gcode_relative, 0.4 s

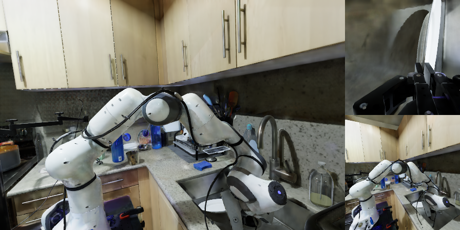R 586 -126 82, 15 73 -67, 17 65 74, 5. Camera 36 -669 632, 45 89 -11, 89 -46 -6

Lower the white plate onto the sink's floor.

G91 G1 X-0.8 Y-3.2 Z-11.5 A0.4 B-0.3 C-0.2 S0.1
